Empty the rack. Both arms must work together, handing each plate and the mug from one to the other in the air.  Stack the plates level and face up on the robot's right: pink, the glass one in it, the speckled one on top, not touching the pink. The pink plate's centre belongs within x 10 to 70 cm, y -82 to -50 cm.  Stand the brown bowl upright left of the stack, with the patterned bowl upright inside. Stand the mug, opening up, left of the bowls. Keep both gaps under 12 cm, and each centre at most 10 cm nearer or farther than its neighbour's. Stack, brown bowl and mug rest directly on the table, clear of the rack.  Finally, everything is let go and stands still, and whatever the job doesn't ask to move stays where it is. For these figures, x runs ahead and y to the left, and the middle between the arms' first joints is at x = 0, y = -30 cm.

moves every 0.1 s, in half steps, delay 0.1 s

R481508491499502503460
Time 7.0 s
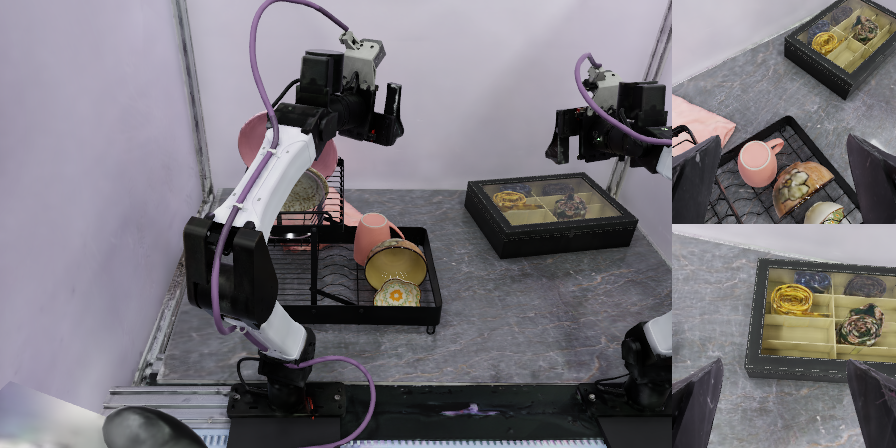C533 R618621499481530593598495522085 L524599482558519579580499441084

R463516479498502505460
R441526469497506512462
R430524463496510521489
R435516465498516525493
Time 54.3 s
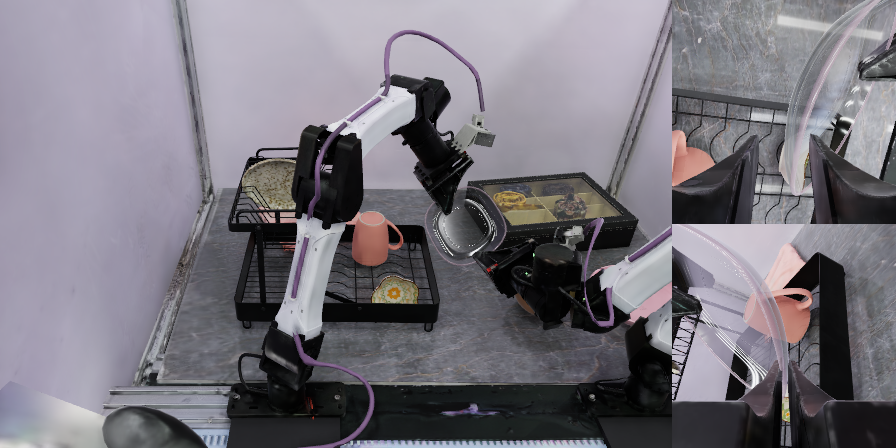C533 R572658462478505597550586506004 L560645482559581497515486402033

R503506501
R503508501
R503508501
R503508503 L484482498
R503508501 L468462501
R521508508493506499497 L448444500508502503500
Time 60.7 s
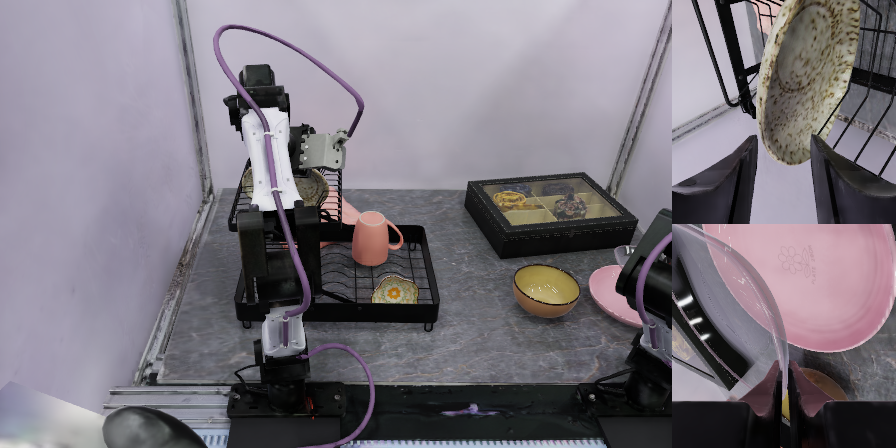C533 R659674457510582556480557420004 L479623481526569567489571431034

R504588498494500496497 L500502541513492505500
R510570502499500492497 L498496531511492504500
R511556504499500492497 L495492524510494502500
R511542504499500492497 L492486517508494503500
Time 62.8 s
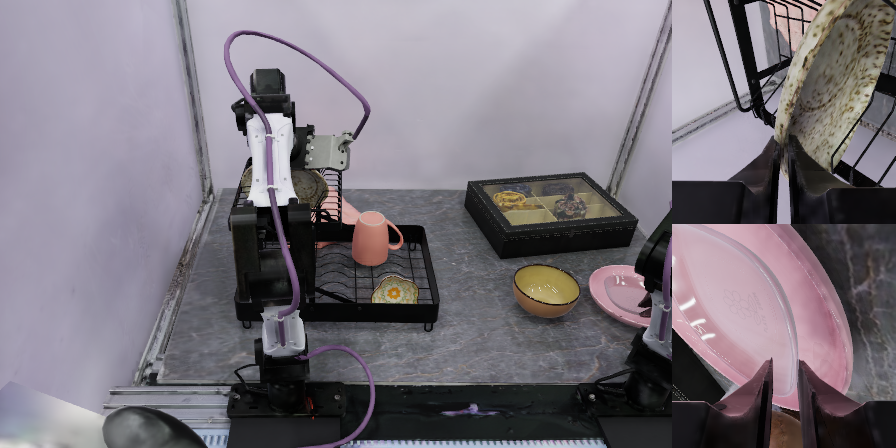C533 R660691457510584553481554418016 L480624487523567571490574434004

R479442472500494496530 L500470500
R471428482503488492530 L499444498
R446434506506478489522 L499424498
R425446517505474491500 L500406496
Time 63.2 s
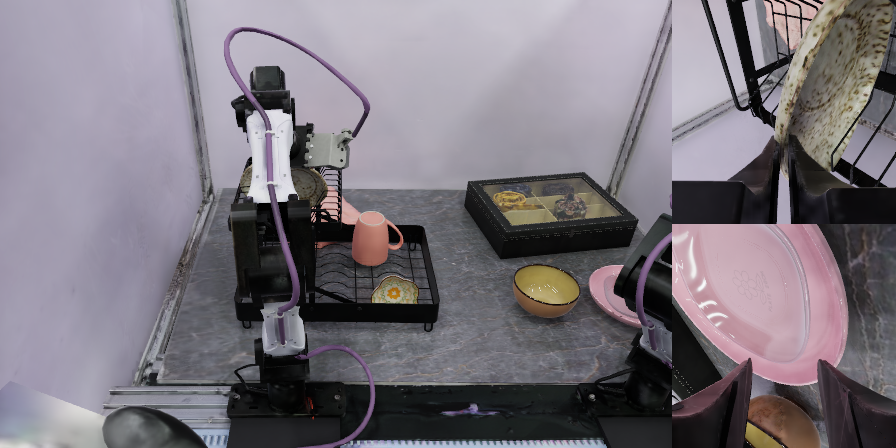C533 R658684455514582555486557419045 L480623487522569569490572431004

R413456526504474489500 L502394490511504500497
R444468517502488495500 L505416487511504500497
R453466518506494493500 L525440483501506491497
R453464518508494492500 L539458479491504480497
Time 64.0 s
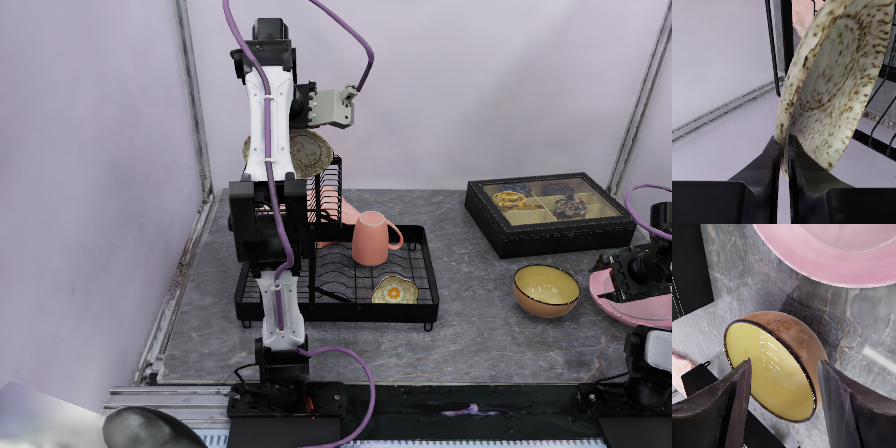C533 R633675461503576565518564425046 L482607489524568569494572431004

R442452516518492490500 L608470469481504467497
R454454515516494491500 L584474473486500471497
R460452513518498492500 L574484470482494473497
R459450511522500491500 L574490469478492475497
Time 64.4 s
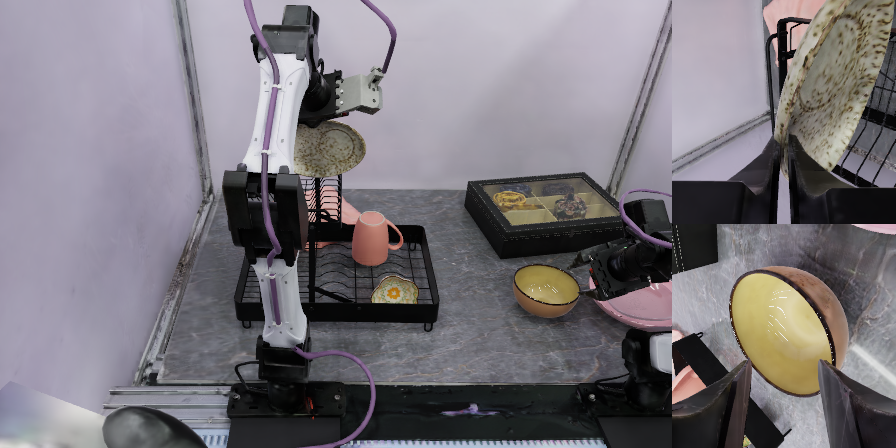C533 R622672460498573569529566431046 L497604488535570562499567426004

R445446508527494491500 L587490469478492475497
R456448510524498494500 L576490474482496477497
R465444510526502495500 L569500473480494478497
R460442508529502496500 L567502474478492479497
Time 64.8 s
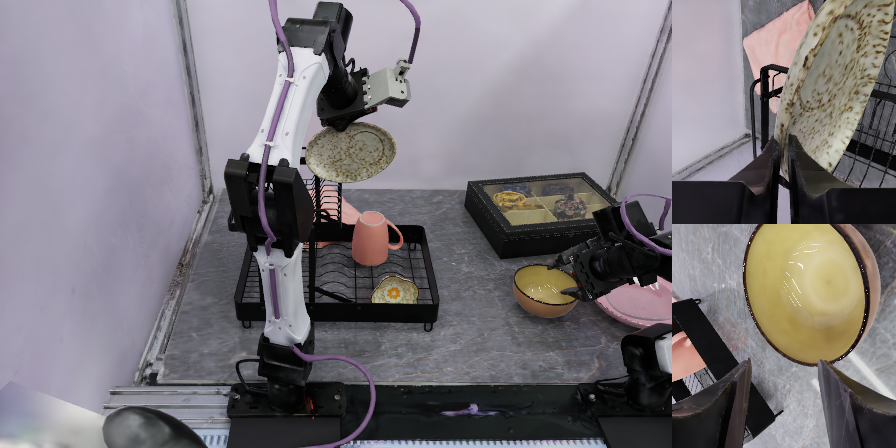C533 R611669458493568573540569439046 L510605487540573556504559419004

R444438502533496497500 L580506473477494477497
R456442504530500498500 L573502473480496478497
R463444505530506500500 L569508473480496478497
R461446501532506499500 L569508477480494478497
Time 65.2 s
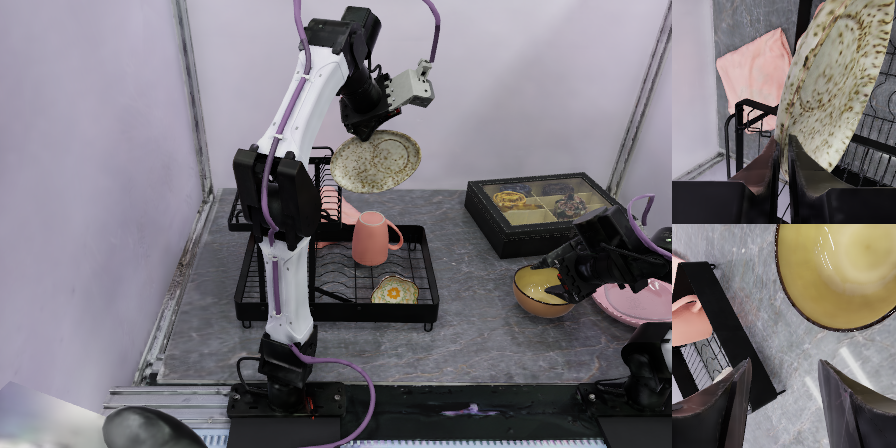C533 R601666455487561578548573451046 L521610485543577548508549413004

R449444493534502498500 L579514477478496479497
R462446497531504502500 L571510483481498480497
R468444503532510504500 L571518487479498481497
R470444500535510505500 L572522486478498479497
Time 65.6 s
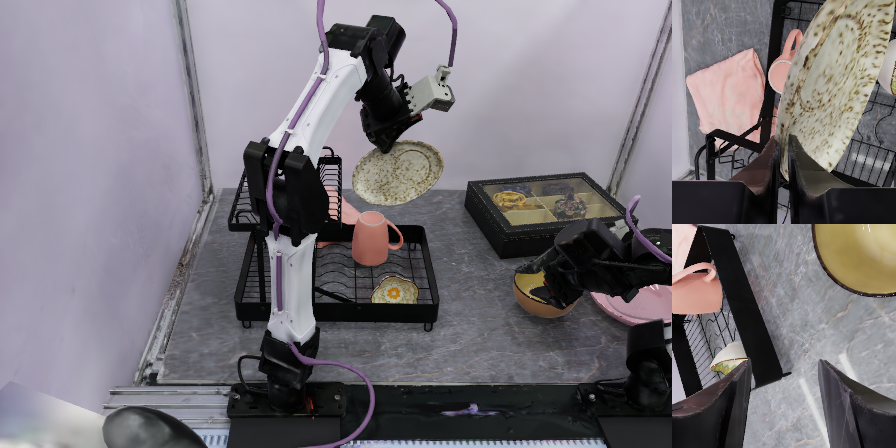C533 R592663450482553583554576464046 L530615484545580540511539409004

R457444492539506505500 L584528484475500478497
R465450495533506506500 L576524480478502479497
R475450507535512507500 L576532480473502479497
R477448512539514509500 L575536481473500479497
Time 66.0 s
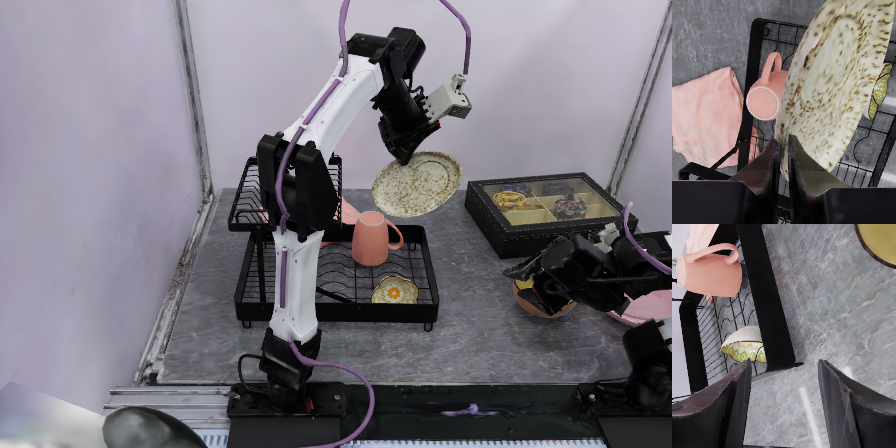C533 R585661446479543588557578476046 L540621484547582533514530406004

R471448508543512508500 L582542478469502478497
R475456507535510507500 L573532477474504481497
R487466521535514507500 L576534479472504479497
R495472535536518504500 L573536477470504480497
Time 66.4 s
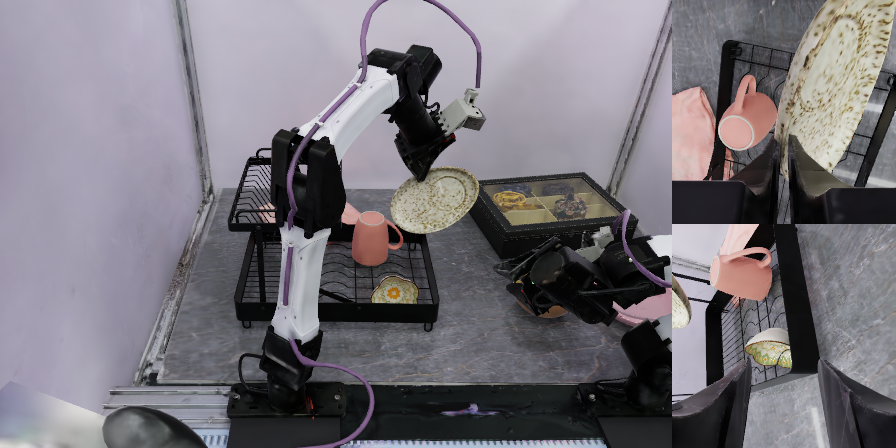C533 R579657445478529593555583487046 L548630484549583525516520403004

R497480538539518501500 L578542473466504482497
R498478536535516500500 L569536473469504483497
R501474528525514502500 L564532471470504485497
R504468520517514504500 L553522471471504484497
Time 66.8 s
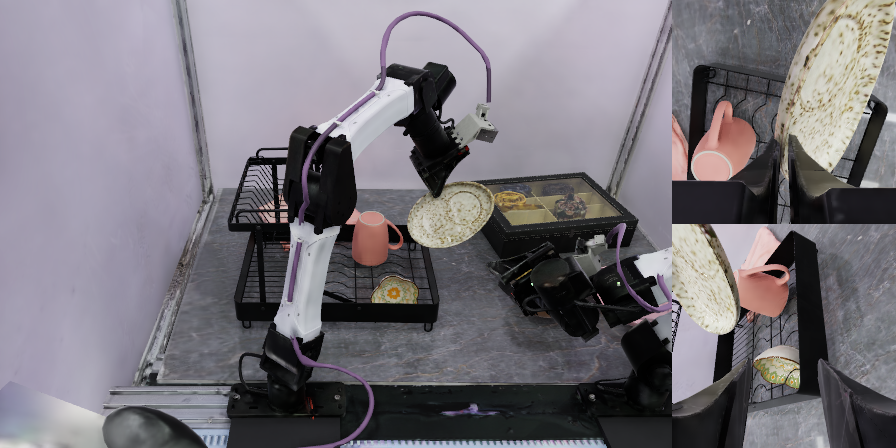C533 R577658448480515597555583498046 L556639484551585516516508402004

R508470514511512504500 L548514471473504483497
R512482512506510499500 L546510470476504484497
R513492510504510498500 L541504469478504485497
R513498510503508497500 L538500466479504487497
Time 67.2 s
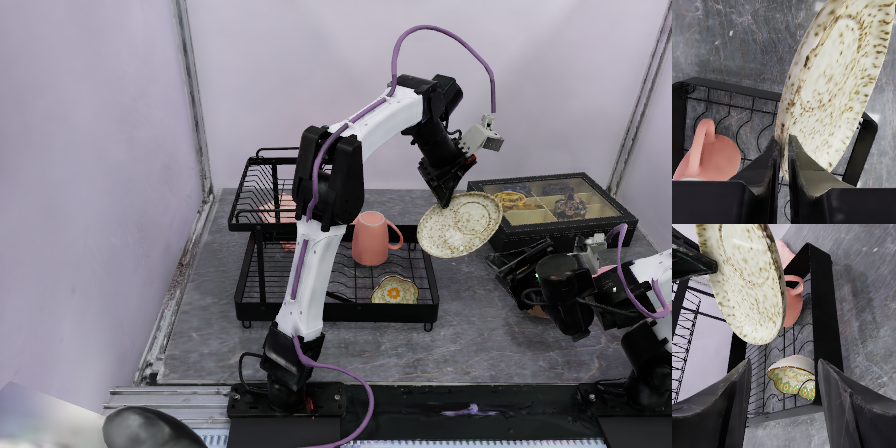C533 R576655449482510598553585501046 L561645484552585510517501401004

R512498508503508497500 L534498468479506487497
R509500505501504497500 L530498470479506487497
R505502502 L530494470481504486497
L530488470483504486497
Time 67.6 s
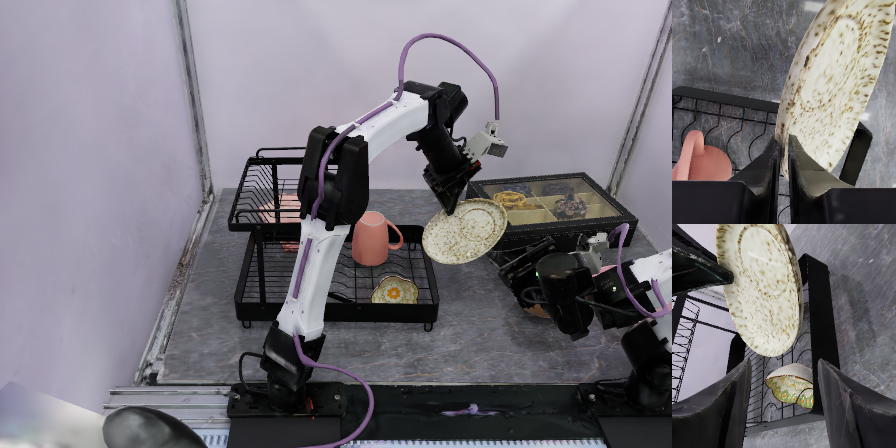C533 R577654450485509598553585500046 L563649483552585506517497401004

L529484470485504485497
L523482468484506487497
L520482470484506487497
L517482469485504489497
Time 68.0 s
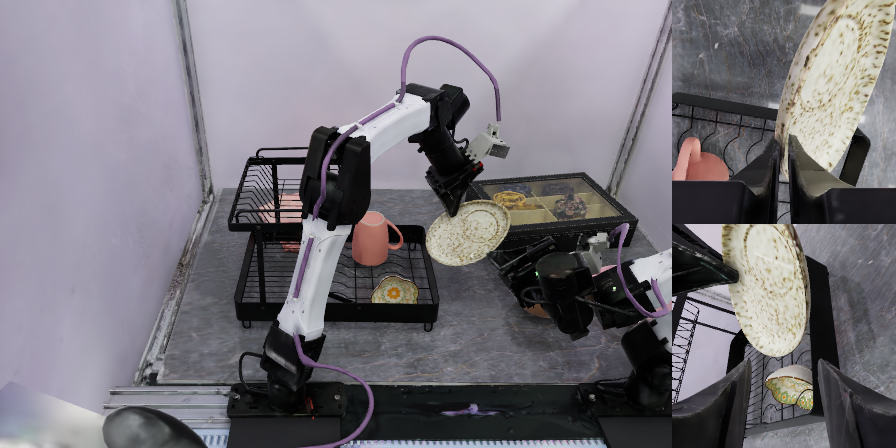C533 R578654450485509599553585500046 L565650483553585505517495402004

L517476469486504488497
L515472470488504488497
L513472470488504488497
L511476476492504491497
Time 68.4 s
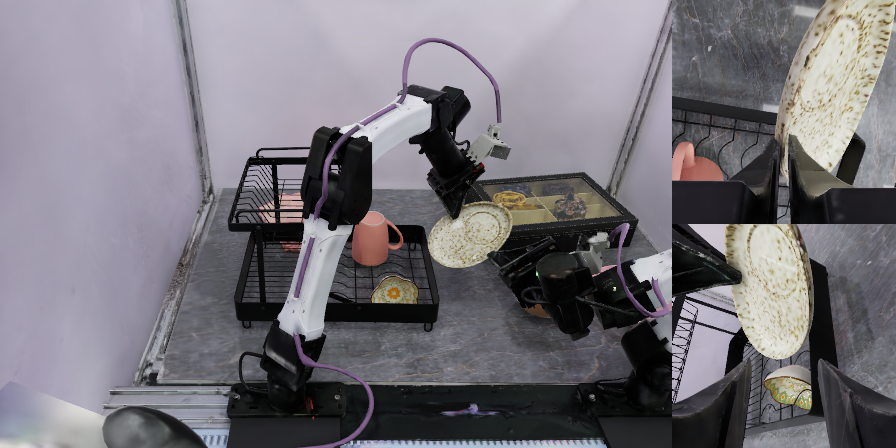C533 R578654450486509599554584500046 L566650482554584503517492402004

L507480480493504494497
L501486487
L499492492
L497500497
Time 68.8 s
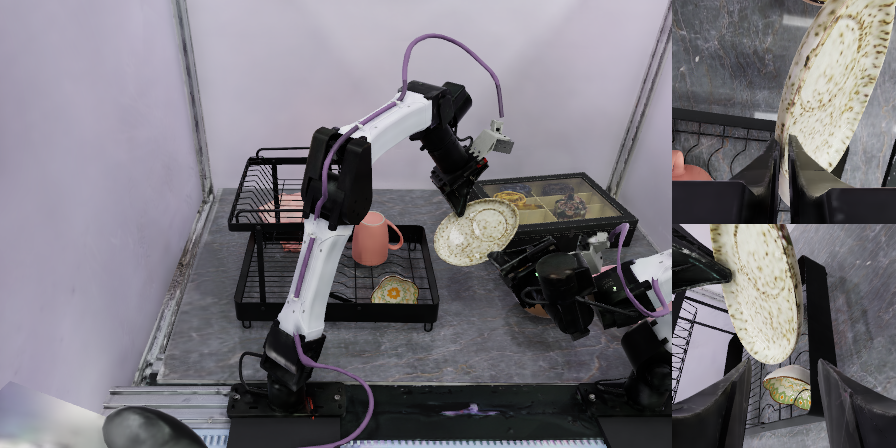C533 R578654450486509599554584500046 L568647480557582499515488402004

L496502502
hold
hold
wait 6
R492508501500502504500
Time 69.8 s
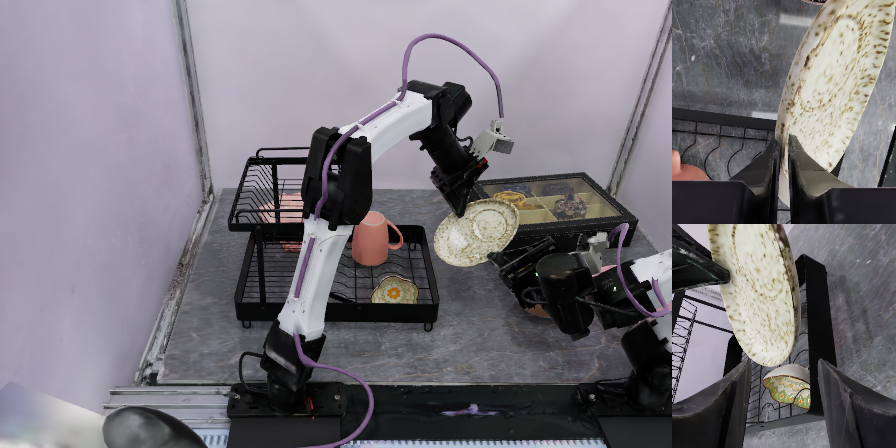C533 R578655450485509598554584500046 L568647479557582498515487402004

R484516503500504511500
R477522508500510520500
R474522511503516527500
R482506529503516527500
R490490548505514526500
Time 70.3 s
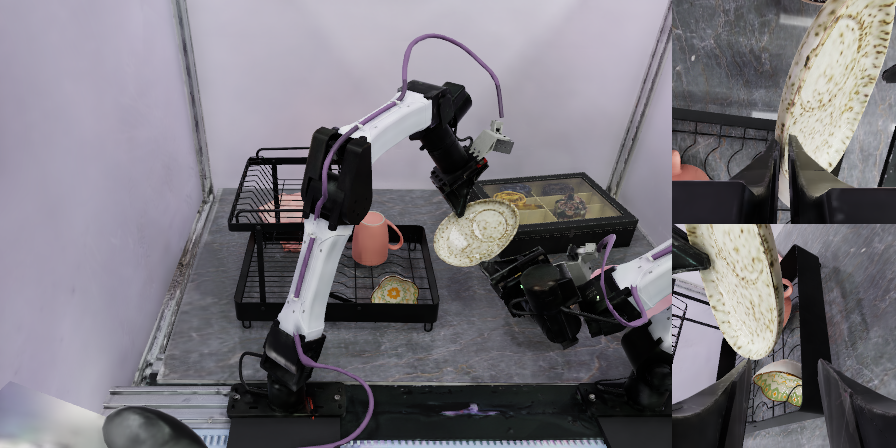C533 R574661451487511599553585498046 L568647479557582498515487402004

R499476553504510524500
R490476543503502518500
R483480531503496512500
R481484528503494507500
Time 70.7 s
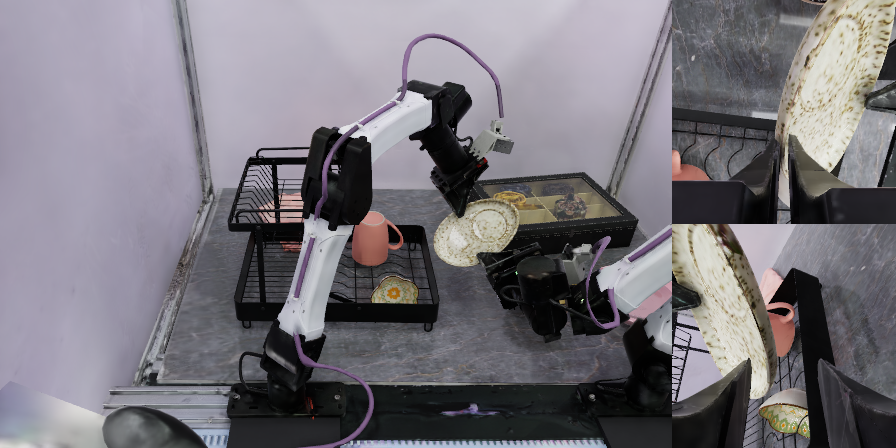C533 R575661459494509599546589495046 L568647479557582498515487402004

R484490518502494506500
R486490508502494506500
R487490499502494506460
R491492499502496504460
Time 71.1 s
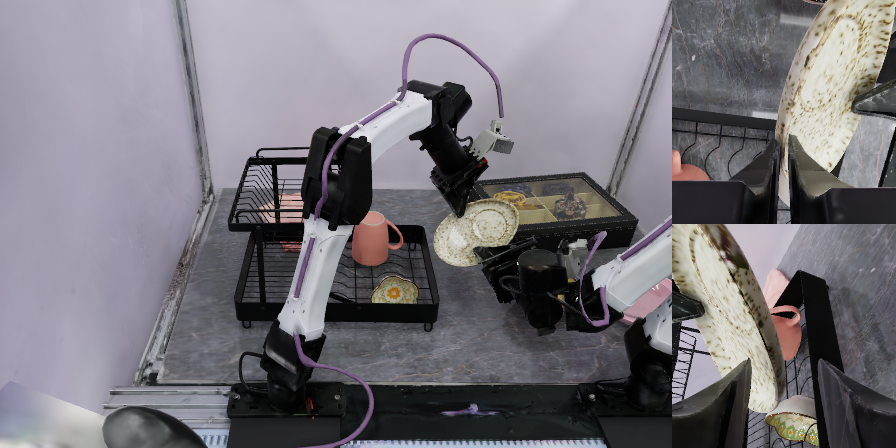C533 R574660462493509599544590496040 L567647479557582498515488402004

R493492499501498502466
R496496500502498499495
R496496500502498499495
R496496500502498499495
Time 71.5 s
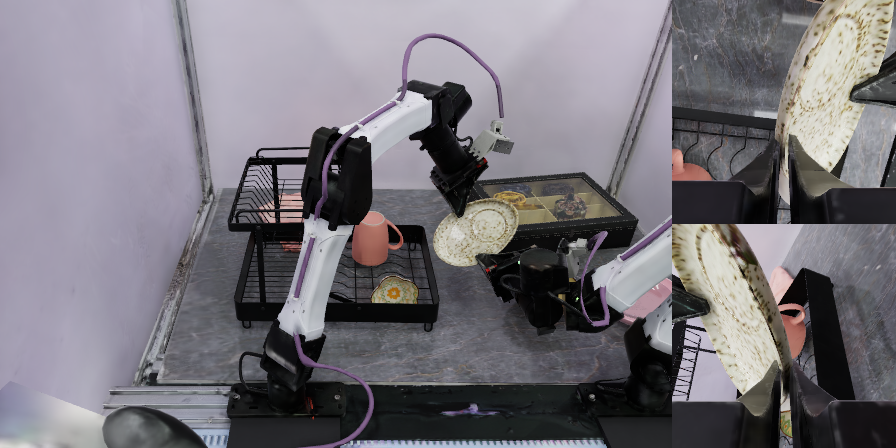C533 R574660462492508599543590496005 L567647480557582499514488402004

R496496500
R497496499
R497496499
R497496499
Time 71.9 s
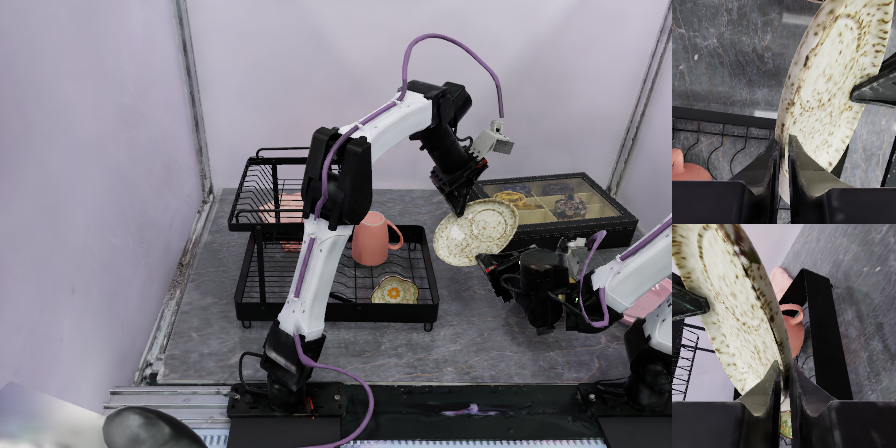C533 R574660462492508599545589497005 L567647480557582499514489402004

R498496501 L501500497499500498533
L501500497499500498533
R498496501 L501500497499500498528
R500492500501502506496 L498502496
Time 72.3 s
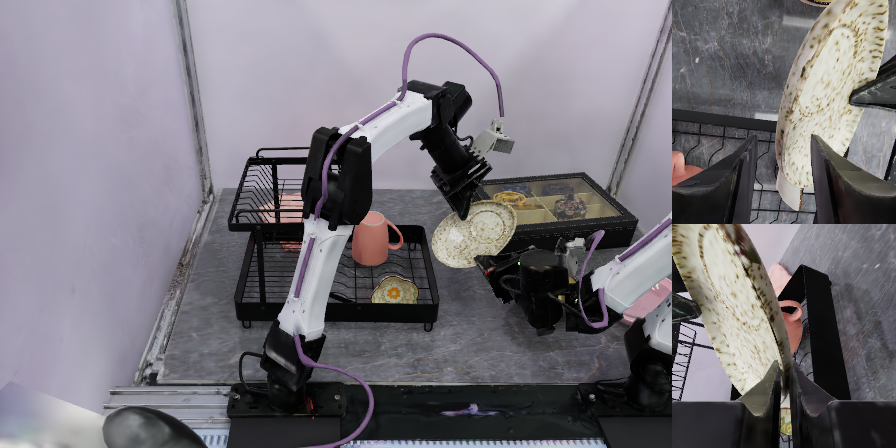C533 R573660462490508599546589497005 L568647480558582499514489402035

R501490502501502506496 L496502495
R501490502501502506496 L497502497
R501492502500504504496
R501492502 L482478499
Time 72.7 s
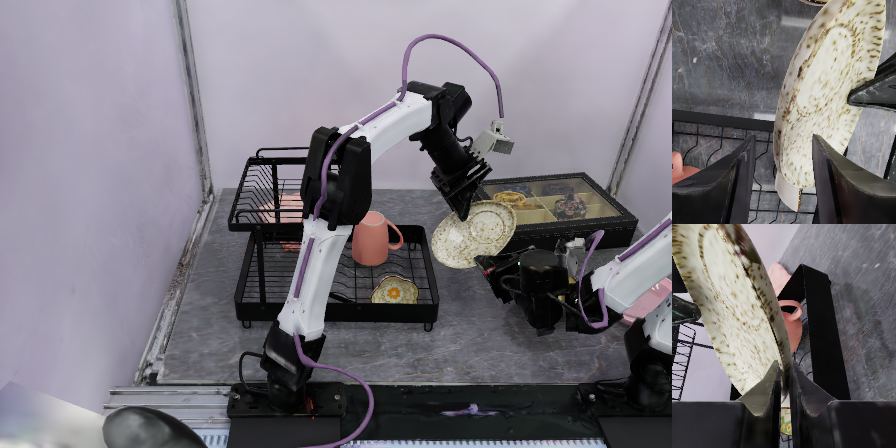C533 R573661462490508599546589497005 L568647479558582498514488402036

R501492502 L468458501
R524492509496504506496 L452434499499492492494
R544494521490506507496 L439416500499484483494
R543496519490504507496 L447434494497486484495
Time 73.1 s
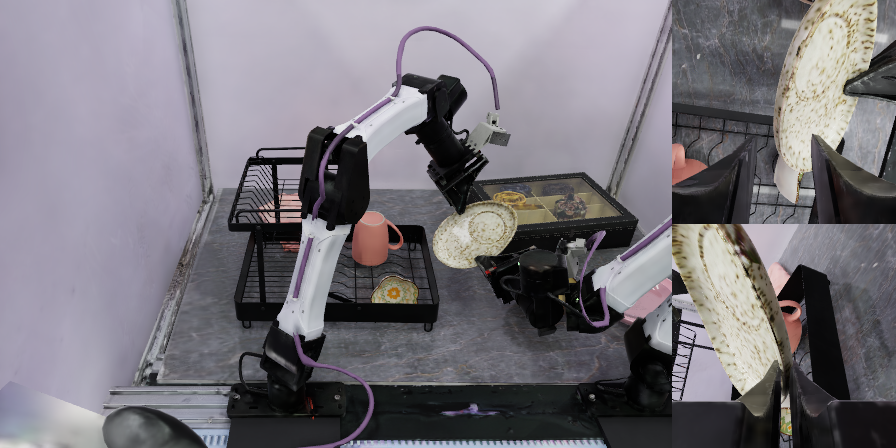C533 R575660462491509599543590496005 L565642480560580500516488402033

R554510520484502503496 L453444487494482481500
R558532519480498498496 L463458485491482480500
R568540521474498496496 L467470488489480479500
R578542521473502498496 L465460500493476475500
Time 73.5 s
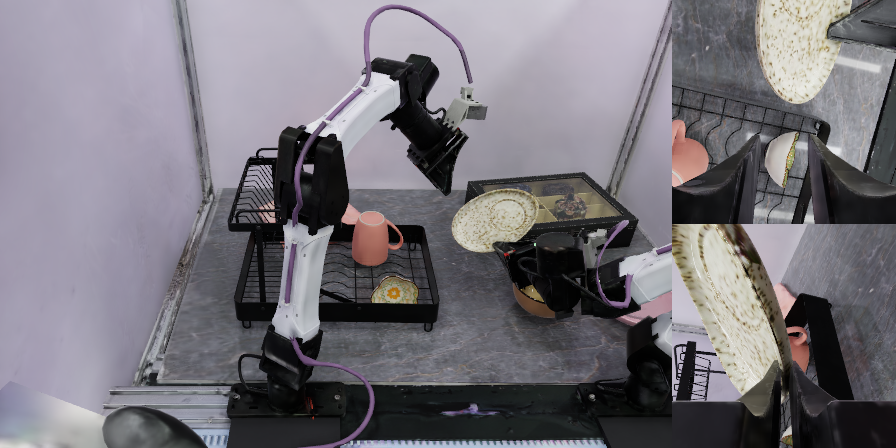C533 R585656467496512599535593490005 L556631478567574506523486404030

R575550513469500498496 L468450503496474471500
R574556510466498497496 L470446502496474469500
R576556505465498500496 L471444504496474469500
R574554499466498502496 L471446504496474469500
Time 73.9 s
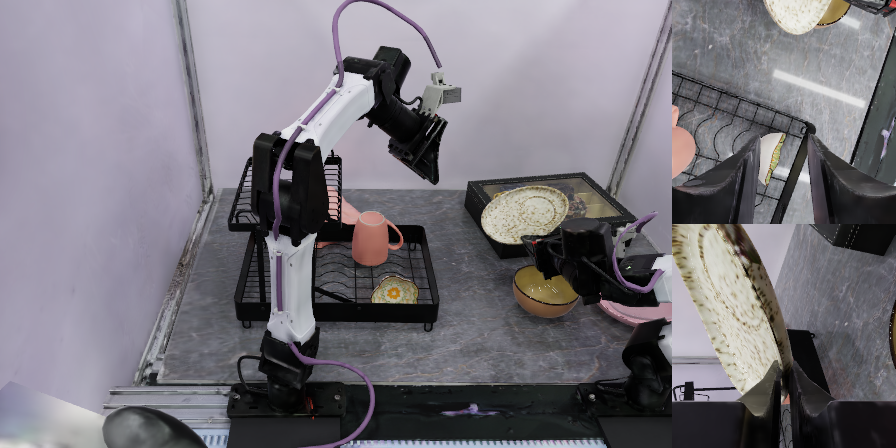C533 R600656472503522598530593479005 L549623477575564514534481408030

R570548496467496503496 L471450504496476469500
R567544493468496507496 L469452504496476469500
R563538490469496509496 L469448504496476469500
R559530490474494511496 L470448506496476469500
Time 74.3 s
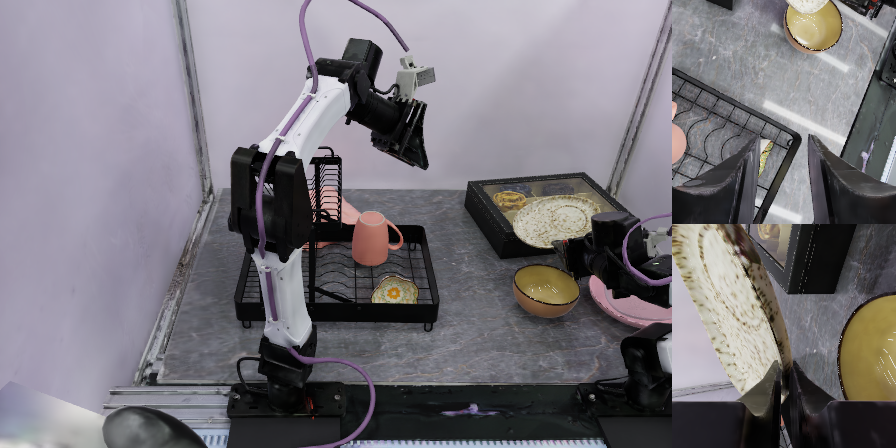C533 R616661473510534593523591464005 L543615475581553524542474413030

R555520487477492512496 L470448506496476469500
R553508486481492512496 L468450507493476468500
R548498486484490513496 L466450508494476470500
R546490487488490514496 L481466510495482478500
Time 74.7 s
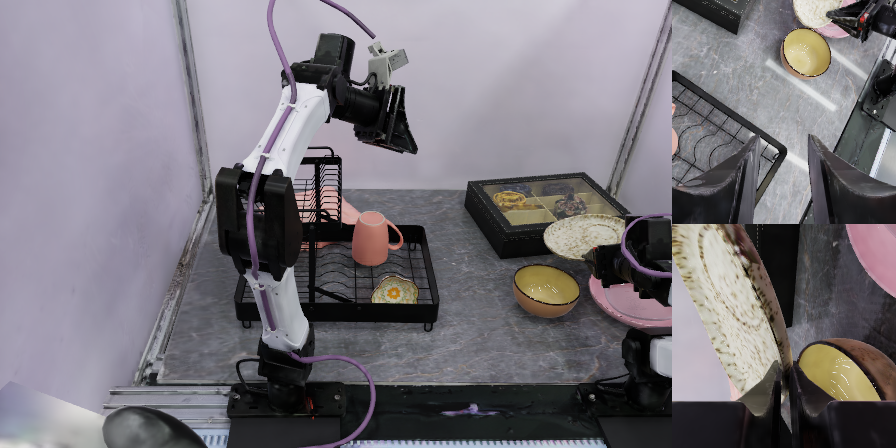C533 R632668471517548586512585449005 L536606474585541535549467419030

R546486487491490515496 L493482514496490486500
R546488487491488515496 L503498518495496493500
R546492485491488515496 L504508524495498498500
R540492487495486513496 L502512525
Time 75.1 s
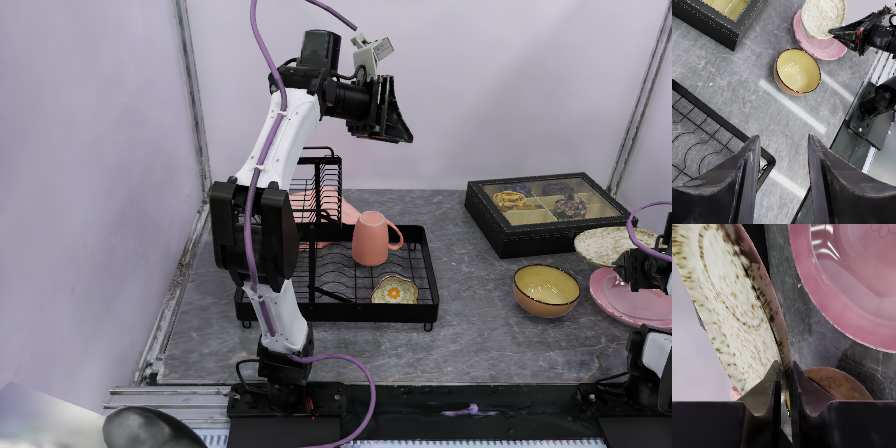C533 R646670467521558579500580441005 L534601472586534539550463422030

R533488490498486510496 L502512525
R522484495501482508496 L501512523
R515482500502484506496 L501508517
R511484504502486506496 L499502509
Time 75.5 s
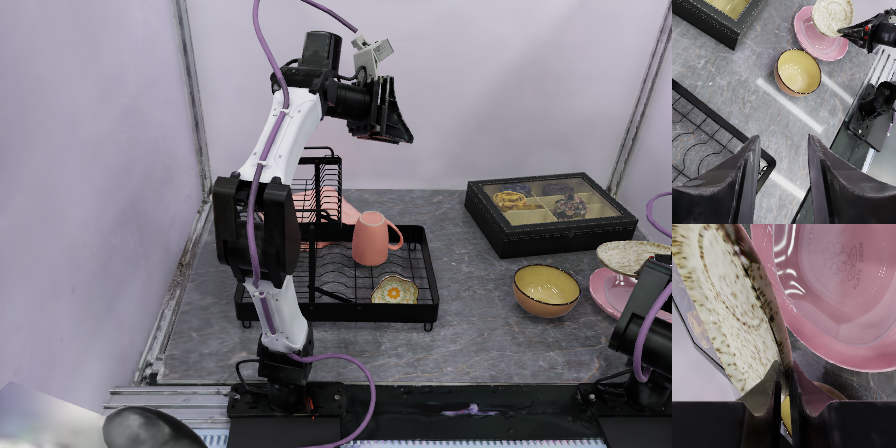C533 R656673463521566573490575435005 L535603475586535538550461423030

R506486504504488505496
R504486505505488507496
R505484507507490506496
R506482508506490504496
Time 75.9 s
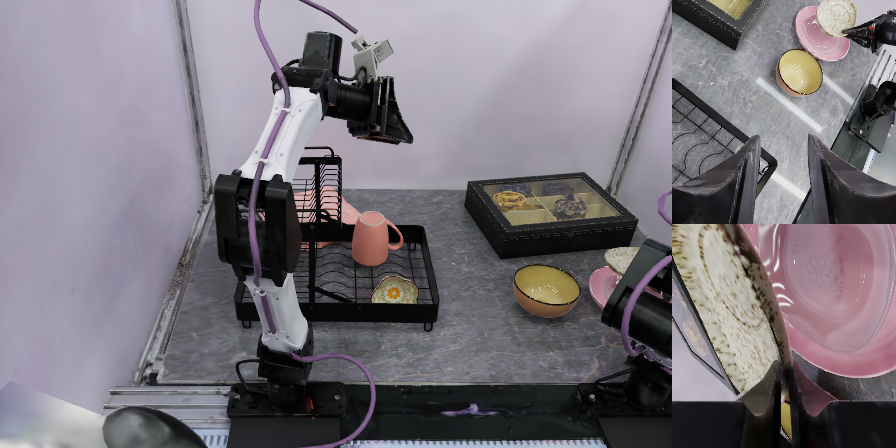C533 R659675461520569570486572432005 L535603475586535538550461423030

R504482509506490504496
R504482509506490504496
R502482510506490504496
R497480512508488503496
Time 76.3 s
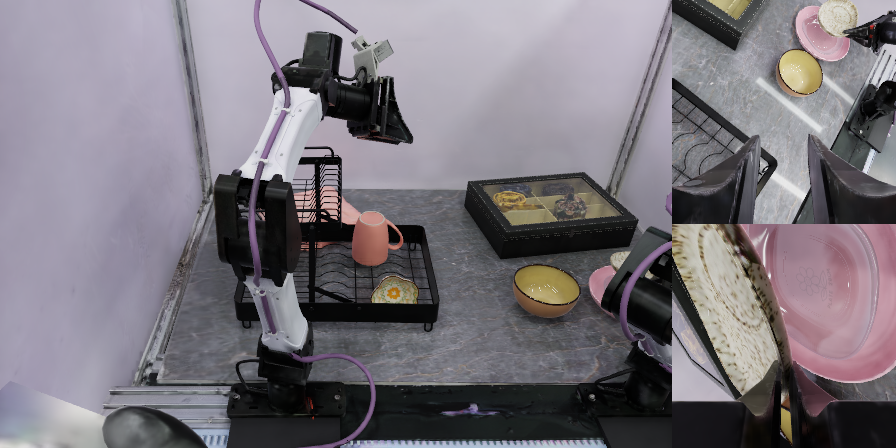C533 R661676460519571567483570431005 L535603475586535538550461423030

R493478514510488502496
R491474515512488502496
R492474517512488502496
R492474517511488500496
R492474517511488500496
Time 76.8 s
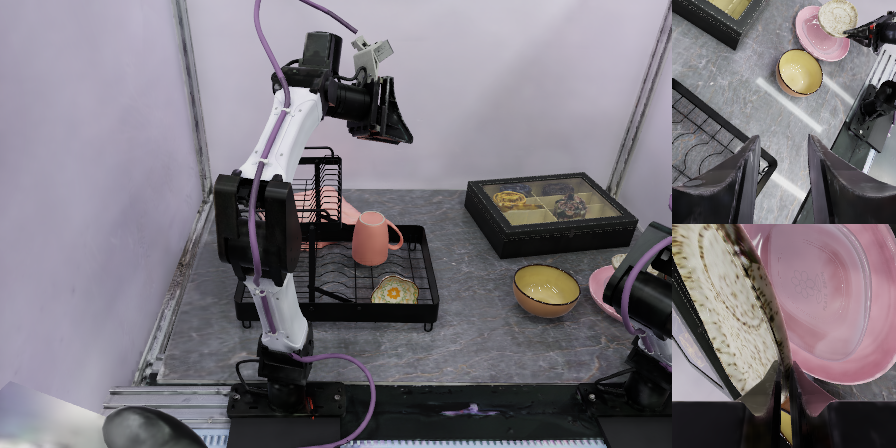C533 R662677459519572567482569430005 L535603475586535538550461423030

R493478514511488500496
R491486510507490501496
R493494505505494502496
R497496503
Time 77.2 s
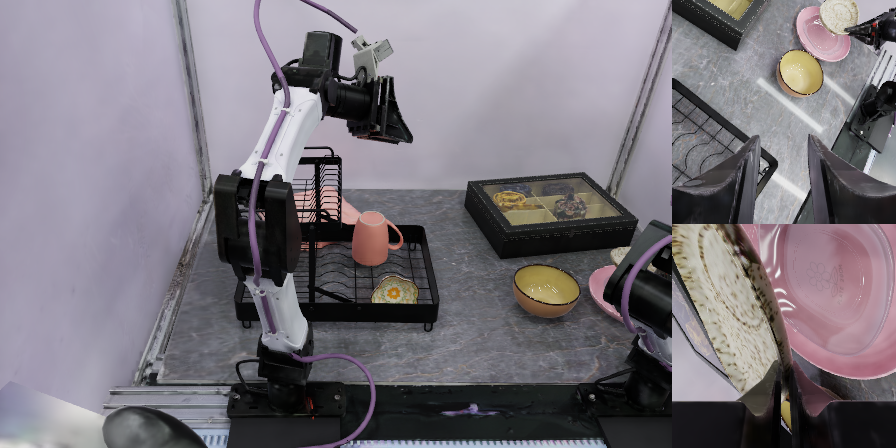C533 R661674461516570570485572432005 L535603475585535539551461423030

hold
hold
hold
hold
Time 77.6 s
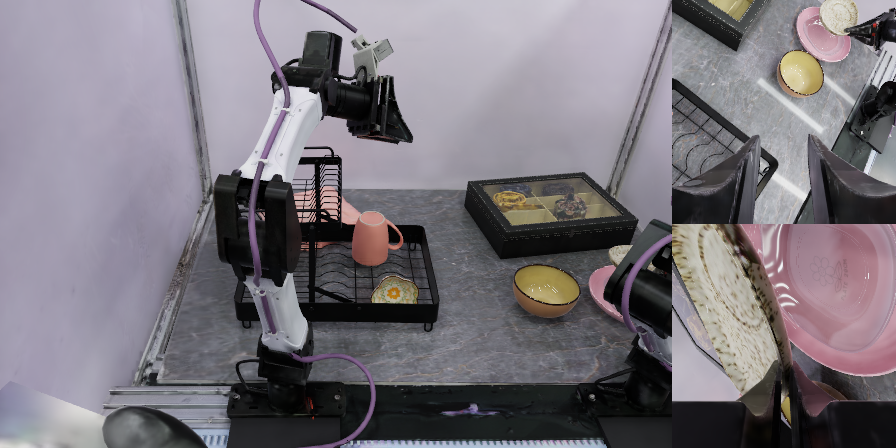C533 R660674461514569571485572433005 L535603475585535539551461423030

R499522498499498498496
R494542496498494496496
R493566494498492496496
R488590492497494499496
R490590491
R494578496
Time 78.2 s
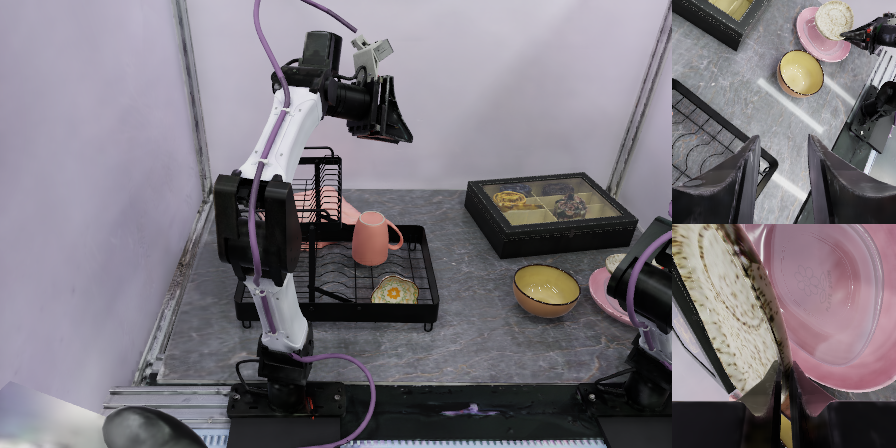C533 R660681461513569571488572432005 L535603475585535539551461423030

R497556499
R500540500504498494496
R500526500
R495520498
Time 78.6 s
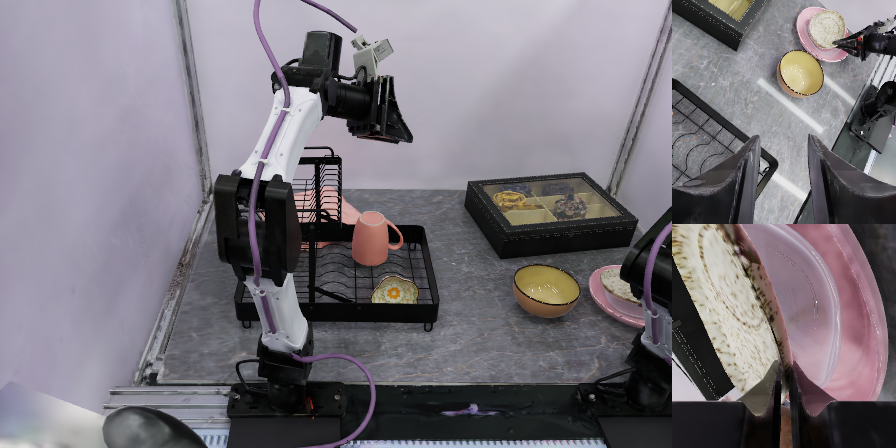C533 R660688461513570571488572431005 L535603475585535539551461423030

R491520495500498500516
R488520492499500503516
R485524489498500505514
R482530484492502508500
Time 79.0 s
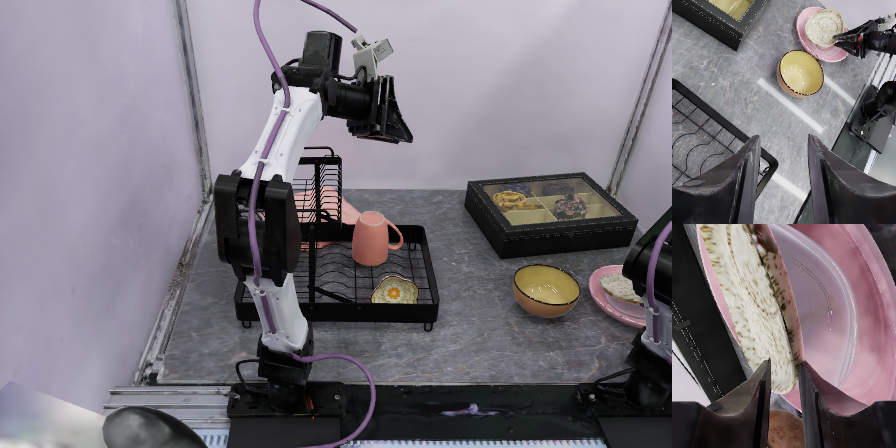C533 R661687462514566573491575434019 L535603475585535539551461423030

R482530484492502508500
R486524487492502506500
R492516491493502505500
R494492476494502502500
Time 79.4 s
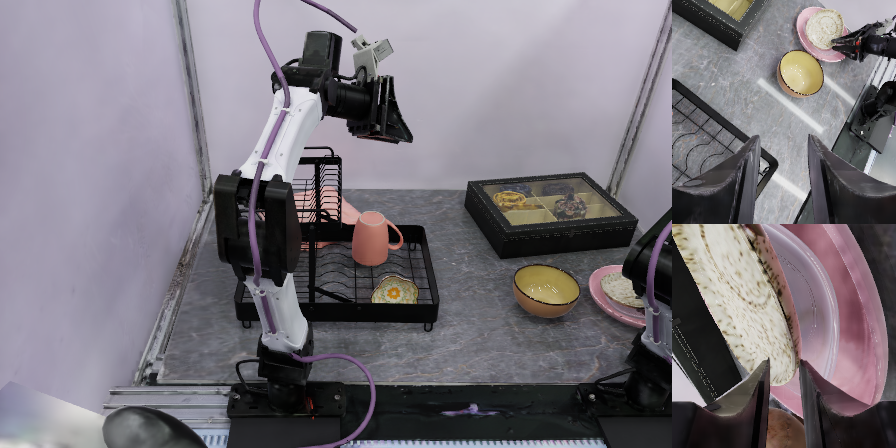C533 R660690461513568573490574433020 L535603475585535539551461423030

R493474459
R487464454494494496516
R478458459492482491516
R464460481489468485512
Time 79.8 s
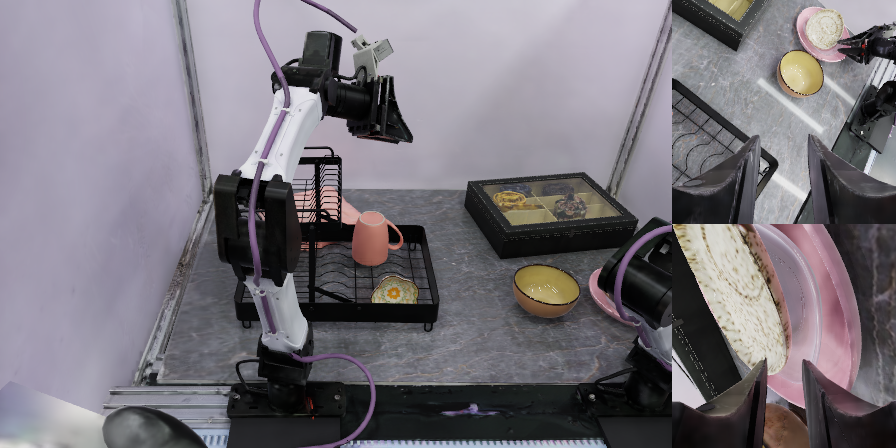C533 R660687456517567572491574433030 L535603475585535539551461423030

R453464496486460478500
R440466508488456472500
R435466515488454466500
R436462519488460462500
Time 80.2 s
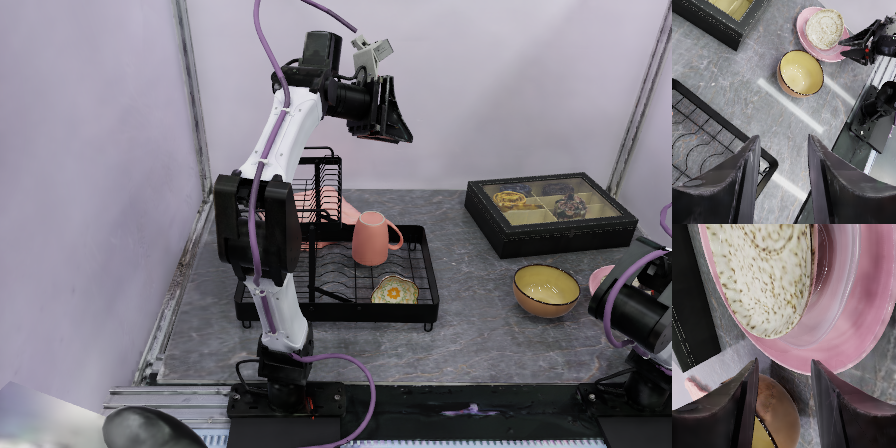C533 R653682457510568572512571431036 L535603475585535539551461423030

R437462520490464461500
R435464521490470461500
R439464520492476460500
R467470514494490470500
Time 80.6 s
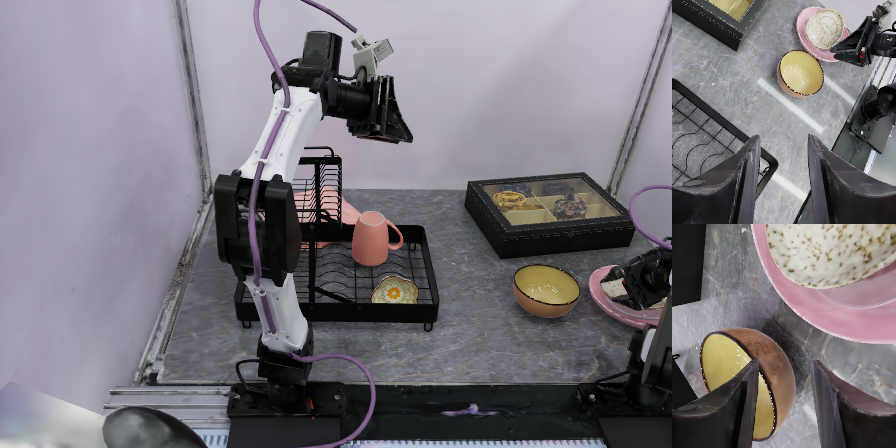C533 R638677460502568573545565438036 L535603475585535539551461423030

R472468516497496468500
R471468519498498466500
R468470516498494470500
R460468519500492470500
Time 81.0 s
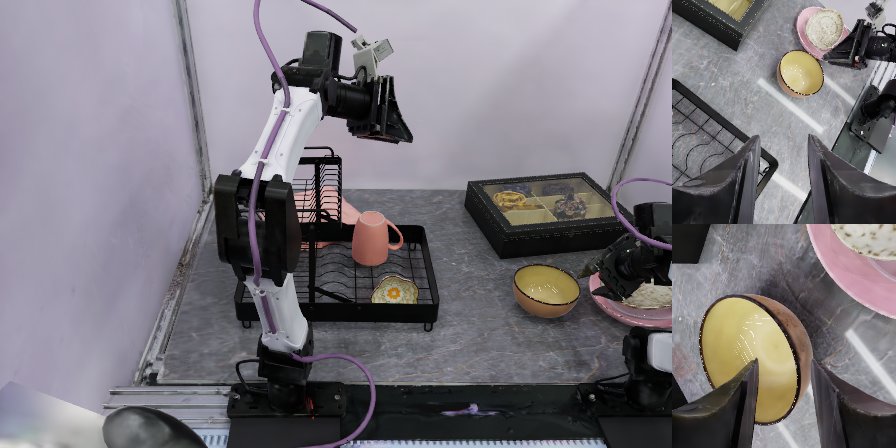C533 R626675462499569572563557446036 L535603475585535539551461423030

R467468520503496466500
R465466519504494468500
R457464521506492469500
R457464523507494466500
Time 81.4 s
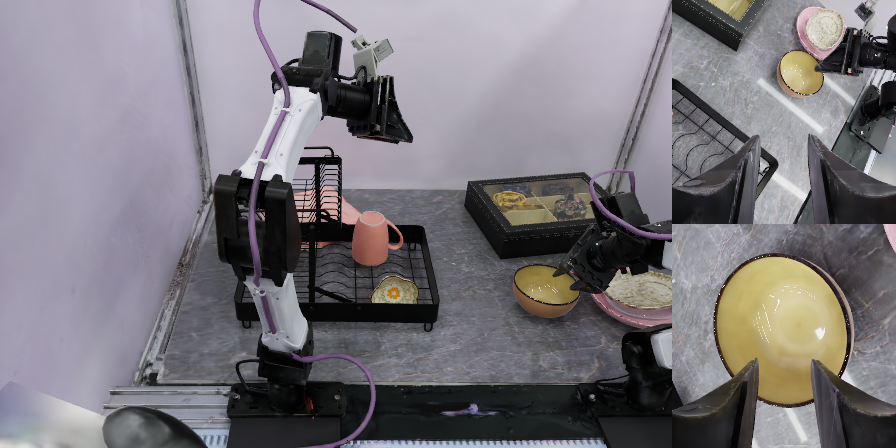C533 R616674463498571571576547455036 L535603475585535539551461423030

R461464521507494471500
R450464519508490468500
R451466517508490468500
R454466515509492470500
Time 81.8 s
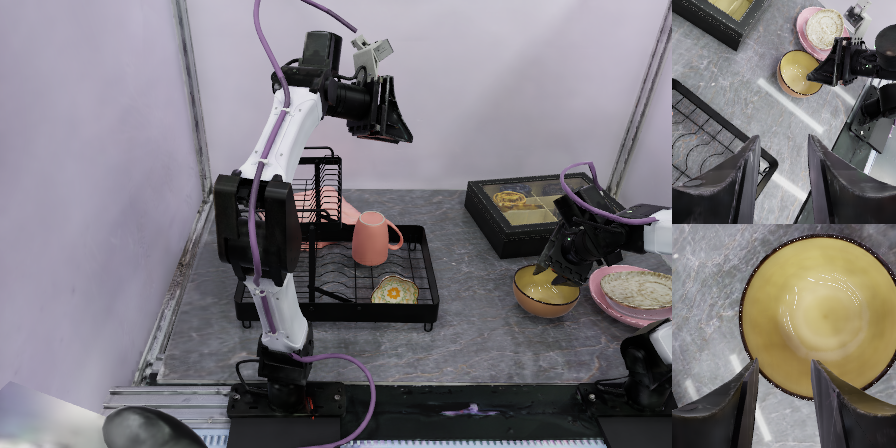C533 R605673465500572570586535464036 L535603475585535539551461423030

R446466512509488470500
R446468512510488467500
R452470510508488468500
R447470508510486467500
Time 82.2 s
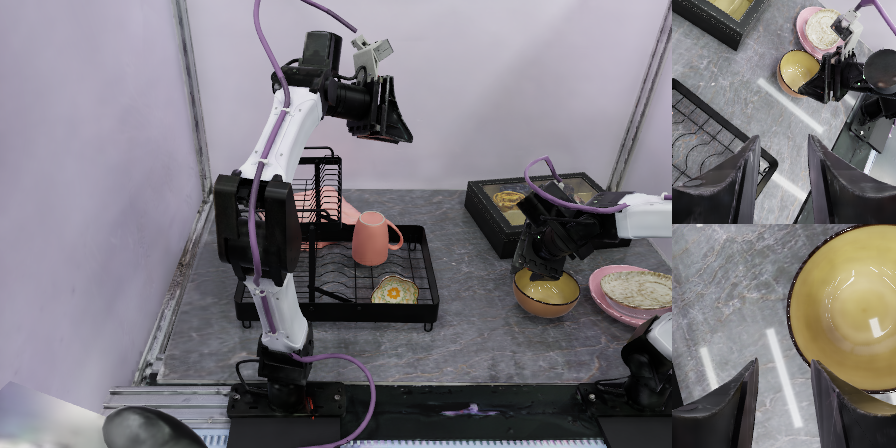C533 R593671465499572570594524476036 L535603475585535539551461423030

R446472506509484466500
R452472505510484467500
R447474503508482464500
R446476501508478462500
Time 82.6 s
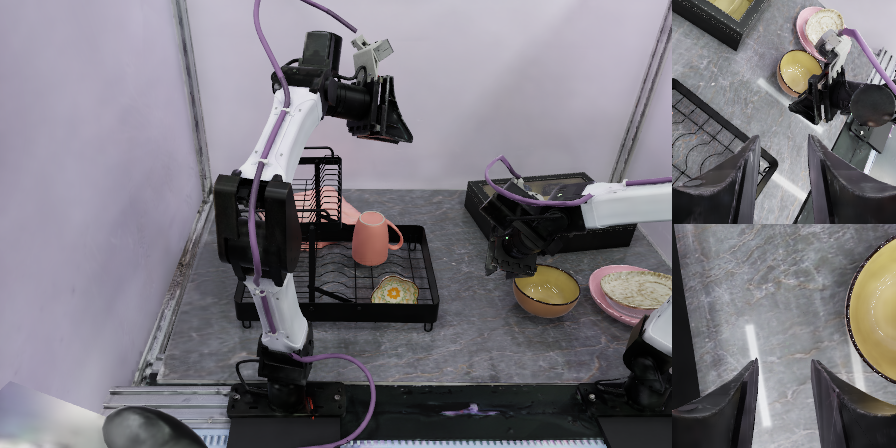C533 R581671464499572570598513487036 L535603475585535539551461423030

R454476500509480466500
R451480497508478462500
R450480495509476459500
R455476497508480464500
